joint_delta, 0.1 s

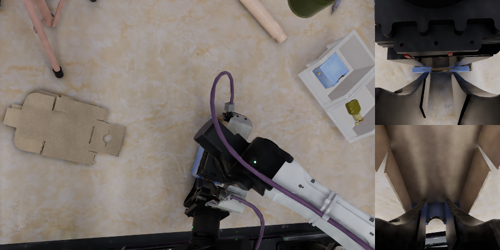R joints 47 118 84 -57 2 66, 226 -20 17, -1 -2 -100, -32 -95 2, 27. L joints -75 99 38 14 -45 -36, 199 -8 22, 81 -28 -51, -33 -94 -1, 33. Camera 302 199 703, 5 -24 -97, -1 -97 24

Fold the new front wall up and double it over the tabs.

R500491497496492496499 L500500500500500500501
